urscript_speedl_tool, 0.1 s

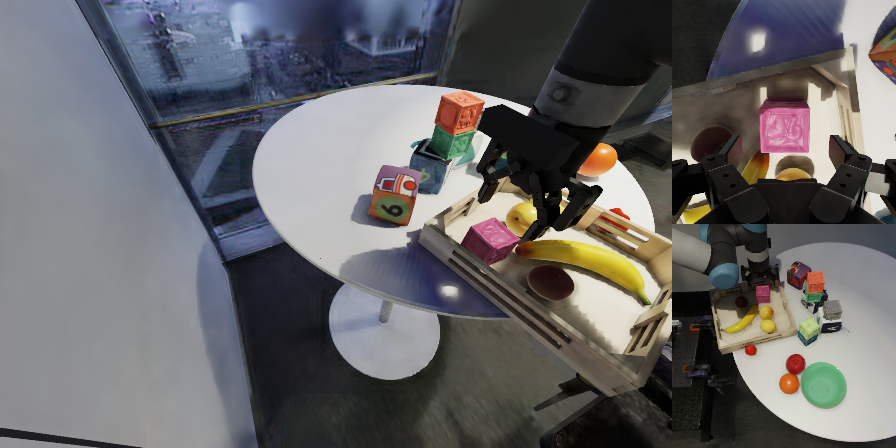R 253 283 283, 1 100 0, -39 0 92, 77. Camera 378, 0 73 68, 100 1 0

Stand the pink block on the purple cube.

speedl(in_tool([-0.001, -0.001, 0.121, 0.00, 0.00, 0.00]), a=5)
rq_move(22)
